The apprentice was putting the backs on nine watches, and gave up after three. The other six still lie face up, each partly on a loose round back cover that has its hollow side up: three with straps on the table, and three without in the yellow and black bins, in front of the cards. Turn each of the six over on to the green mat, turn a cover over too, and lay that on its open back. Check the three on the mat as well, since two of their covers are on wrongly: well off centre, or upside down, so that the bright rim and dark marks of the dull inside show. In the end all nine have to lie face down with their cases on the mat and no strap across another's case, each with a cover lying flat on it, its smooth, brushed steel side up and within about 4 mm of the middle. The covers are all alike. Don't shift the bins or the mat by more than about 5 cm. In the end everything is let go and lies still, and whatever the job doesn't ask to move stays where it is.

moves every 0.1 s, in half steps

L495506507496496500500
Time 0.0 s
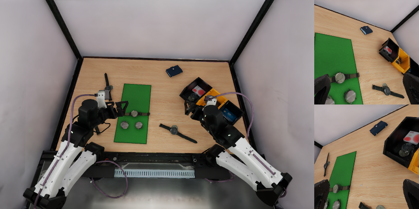C560 R551686359471544585587549504094 L462679355553538576579445472093

L492510514493494501500
L479526535481484505500
L469536552472476505500
L457544571463466506500
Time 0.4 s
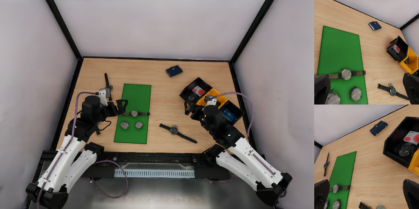C560 R551686359471544585587549504094 L459686360546550574583446485093

L451540581460462507500
L446536588460460507500
L443534589460460507500
L443536589459460505469
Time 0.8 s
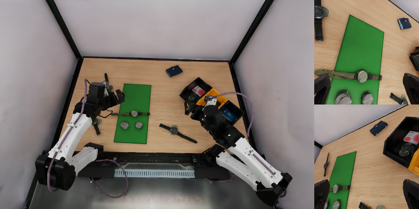C560 R551686359471544585587549504094 L452697373529571564586451516088

L442540586458460506469
L442534586459462505480
L442538586458464506500
L440544586456464507500
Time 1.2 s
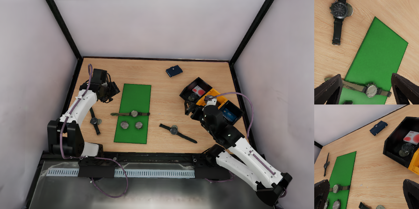C560 R551686359471544585587549504094 L444706388516586549582461542063

L440548581454466507500
L441548577453466508500
L439548572451468508500
L441550568449468509500
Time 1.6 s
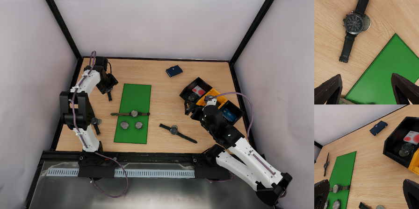C560 R551686359471544585587549504094 L436716403507595529575475561063

L441550564447470508500
L445554548449472509500
L449554533450476510500
L461550505458482506500
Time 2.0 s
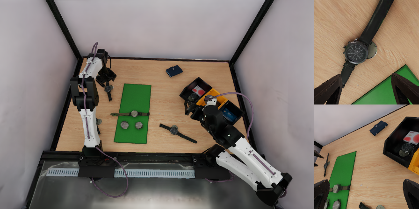C560 R551686359471544585587549504094 L429727417502599510568491573063

L471542492467486506500
L480526474476490505500
L486512477485492505500
L490496483492494503500
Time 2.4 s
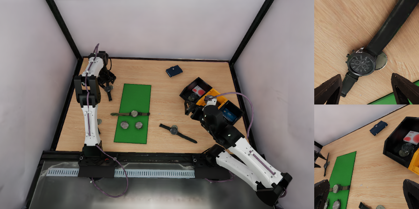C560 R551686359471544585587549504094 L427733417501600500565499576063

L490492487494496504500
L490492487494496504500
L490492487494496504500
L489492489495496502500
L491492490495498502500
L490492492
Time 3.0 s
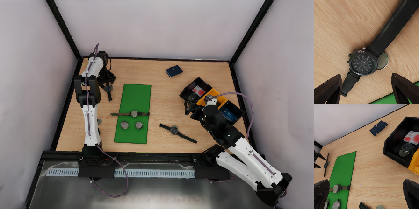C560 R551686359471544585587549504094 L427733416500600499565501576063

L493492495
L495496496
hold
hold
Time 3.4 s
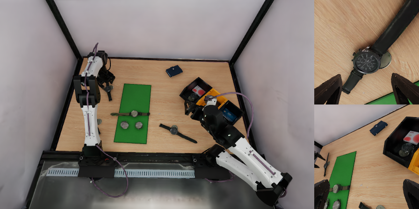C560 R551686359471544585587549504094 L426732415500600498564502577063

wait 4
L501504503
L499506502
L499514502
L497520501
L497530501
L496538500
L496544498
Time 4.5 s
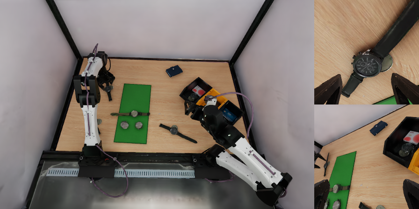C560 R551686359471544585587549504094 L425734416500600497564502577063

L498542499
L499538502
L501532503
L500528500
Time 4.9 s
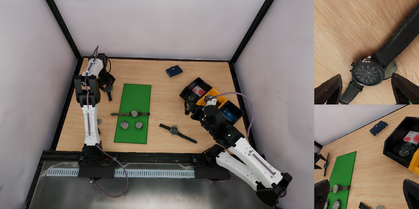C560 R551686359471544585587549504094 L425738416500600497564502577063

L501524498
L501520498
L502518496
L502516496
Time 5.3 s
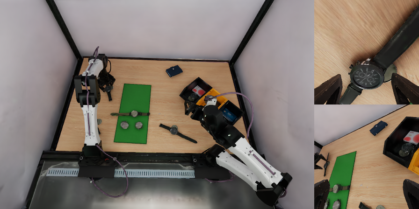C560 R551686359471544585587549504094 L425739416500600498564502577063

L502516494
L502514496
L502512496
L501506498
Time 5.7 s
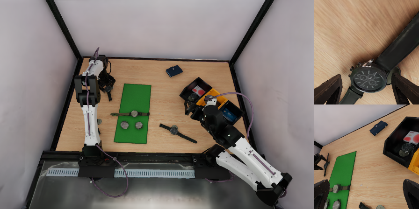C560 R551686359471544585587549504094 L425740415500600497564502577063

hold
hold
hold
hold
L500500500500500500472
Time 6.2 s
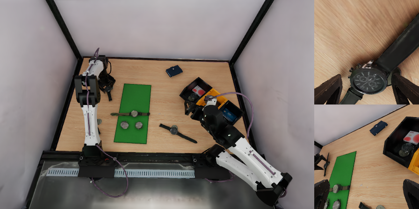C560 R551686359471544585587549504094 L425741416500600498564502577058

L500500500500500500472
L500498496499500502482
L499498493497500501492
L499500493497500501492
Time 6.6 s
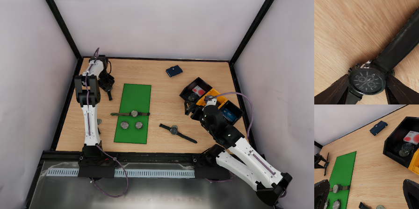C560 R551686359471544585587549504094 L425741416500600499564501577044

L499500493497500501492
R496498505496500505500 L499496493
R489498511494498510500 L499494493
R472494525480494526500 L499478493
R458486539471492542500 L499464493
R437472552463486563500 L500434494
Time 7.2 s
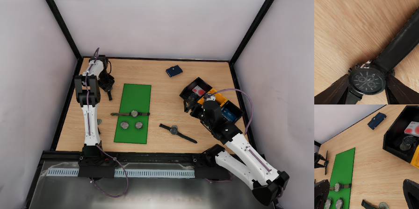C560 R550689363468552579583556496094 L425740416500600498564502577044

R419460559459480578500 L500402496
R406452558457472588486 L512378498509506499490
R400446558455466592486 L524370490515510495490
R397440554453460595490 L554378470526524489490
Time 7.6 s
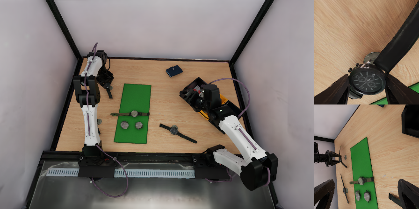C560 R541690374446557562560578481080 L425731416500600500565500576044

R398436552452454595500 L577372465542536483490
R398430551450448594500 L609374463560550475490
R402428548449440591500 L630378485578562470490
R405430540449436585500 L642390499589568470490
